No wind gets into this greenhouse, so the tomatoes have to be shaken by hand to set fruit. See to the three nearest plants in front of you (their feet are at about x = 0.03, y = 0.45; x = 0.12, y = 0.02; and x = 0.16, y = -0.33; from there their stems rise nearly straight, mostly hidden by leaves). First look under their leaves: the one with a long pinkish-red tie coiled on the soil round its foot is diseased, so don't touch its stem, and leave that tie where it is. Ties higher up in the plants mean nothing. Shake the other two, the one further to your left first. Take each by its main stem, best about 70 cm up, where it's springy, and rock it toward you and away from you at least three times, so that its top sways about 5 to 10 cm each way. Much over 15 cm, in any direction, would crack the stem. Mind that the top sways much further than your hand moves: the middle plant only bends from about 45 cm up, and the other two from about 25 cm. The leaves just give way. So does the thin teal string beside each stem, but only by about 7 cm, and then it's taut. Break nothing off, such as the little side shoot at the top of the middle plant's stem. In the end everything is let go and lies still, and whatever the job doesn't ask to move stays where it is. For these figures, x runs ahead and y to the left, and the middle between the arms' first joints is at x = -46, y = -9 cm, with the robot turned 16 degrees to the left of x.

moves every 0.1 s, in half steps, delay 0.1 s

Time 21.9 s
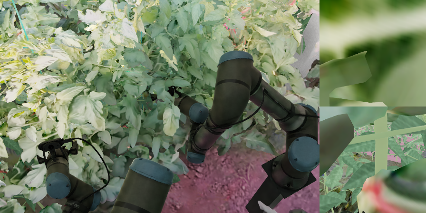C561 R488877486436531570573498568010 L400853403477559578596500528087

R524498454
R517498468
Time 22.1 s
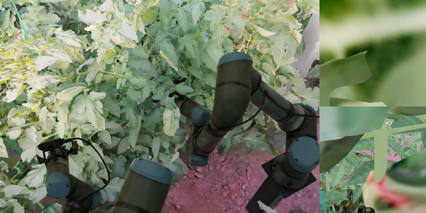C561 R491877482436531570573498568010 L400853403477559578596500528087

R508500484
R503500493
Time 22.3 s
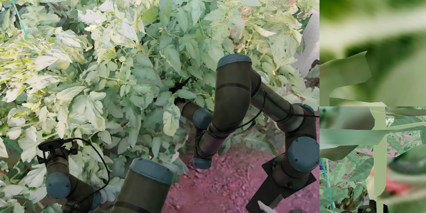C561 R492877480436531570573498568010 L400853403477559578596500528087

hold
hold
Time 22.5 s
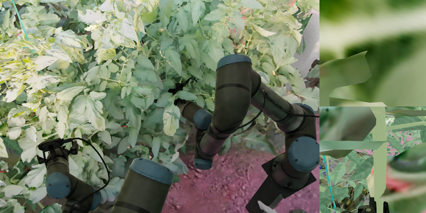C561 R492877480436531570573498568010 L400853403477559578596500528087

R500498500500500500540
R500498500500500500540
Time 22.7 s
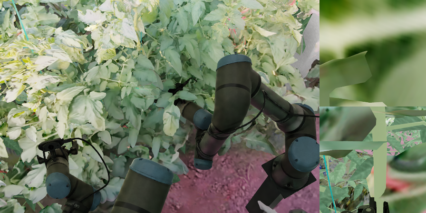C561 R492877480436531570573498568010 L400853403477559578596500528087

R500500500500500500540
R498500499500500500533
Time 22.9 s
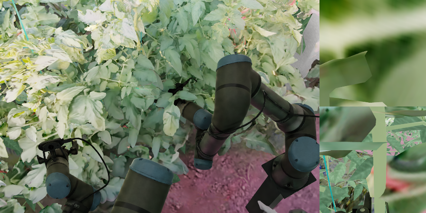C561 R492877480436531570573498568033 L400853403477559578596500528087

R498500499500500500522
R498500499500500500510
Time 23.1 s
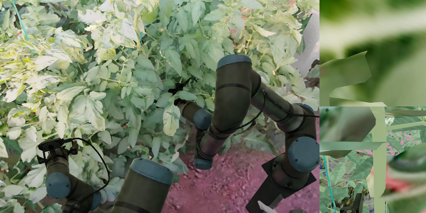C561 R492877480436531570573498568055 L400853403477559578596500528087

hold
hold
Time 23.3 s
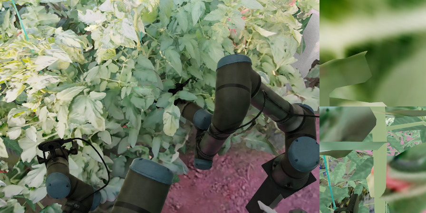C561 R491877480436531570573498568055 L400853403477559578596500528087

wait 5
R511500490
R521498479
R549492452495500497500
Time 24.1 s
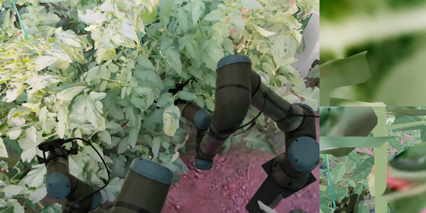C561 R493877478436531570573497568055 L400853403477559578596500528087

R567486432491500496500
R581476421488502492533
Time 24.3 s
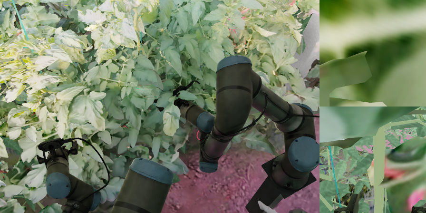C561 R499876472436534569573498568055 L400853403477559578596500528087

R580470423489504490533
R581456430485504489531
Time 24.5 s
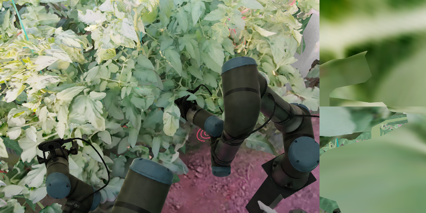C561 R506874465438538569574499567068 L400853403477559578596500528087

R582452433484504488519
R570450444483504490507
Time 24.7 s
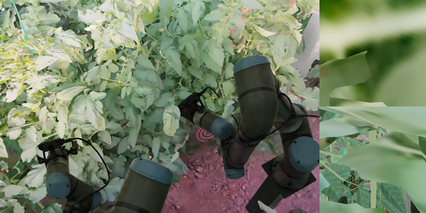C561 R514869459441545567575499566087 L400853403477559578596500528087

R560454453485504489500
R540466470490504493500
